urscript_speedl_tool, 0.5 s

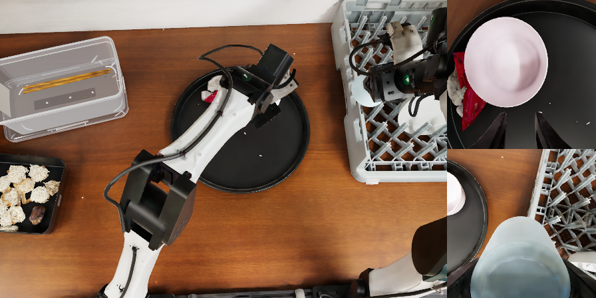R 327 653 406, -12 88 47, 97 1 23, 64. L 80 776 417, 11 91 40, 61 26 -75, 25. Camera 893, 0 93 37, 100 0 0

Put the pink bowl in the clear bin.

speedl(in_tool([0.000, 0.000, 0.000, 0.00, 0.00, 0.00]), a=5) # right
rq_move(96) # right
speedl(in_tool([0.018, 0.026, 0.013, -0.01, 0.01, 0.04]), a=5) # left
rq_move(186) # left
